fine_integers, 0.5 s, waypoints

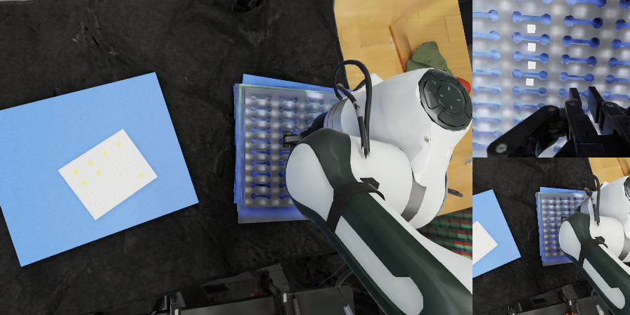R 544 -51 91, 0 2 -100, -15 99 2, 11. Camera 448 238 720, 10 -25 -96, 5 -96 26
54423,-5096,9065,-2306,31309,264,1108

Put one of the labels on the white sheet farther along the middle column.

51149,15066,10550,-6922,30708,13,2100
